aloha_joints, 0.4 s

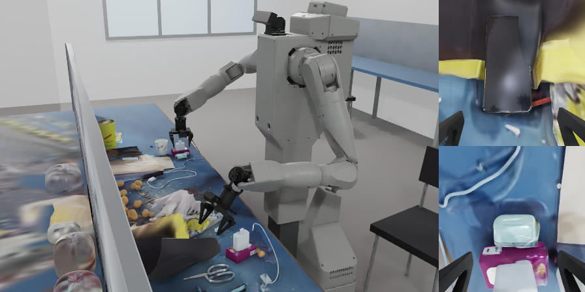R joints 1 -73 25 108 14 -32 68, 399 -447 78, -1 0 -100, 99 -17 -1, 80. L joints -11 23 4 -107 58 44 -42, 538 400 72, 64 22 -74, 41 -91 8, 89. Camera 991 1684 879, -33 -88 -34, -93 36 0
[-0.187, 0.406, 0.065, -1.866, 1.005, 0.775, -0.733, 0.99, 0.022, -1.275, 0.438, 1.877, 0.245, -0.565, 1.194, 0.88]

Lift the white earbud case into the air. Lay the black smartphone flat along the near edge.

[-0.178, 0.464, 0.003, -1.797, 1.030, 0.690, -0.709, 0.99, 0.006, -1.226, 0.471, 1.831, 0.285, -0.549, 1.181, 0.88]
